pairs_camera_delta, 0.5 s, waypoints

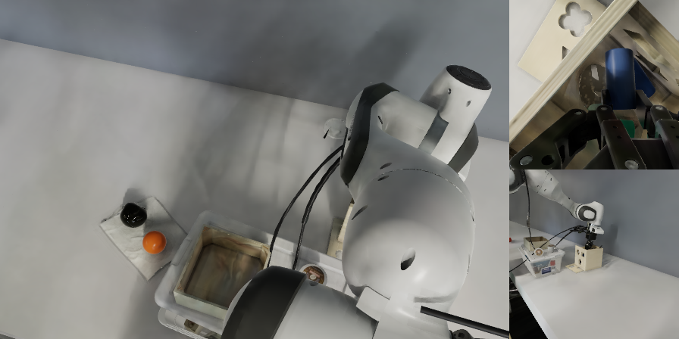R 261 78 885, -15 63 76, -32 -76 56, 28. Camera 869, -1 -56 -83

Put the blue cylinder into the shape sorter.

position x=+1 y=+8 z=+9 rotation rx=+0.9 ry=+0.4 rz=-1.4 grip=-28
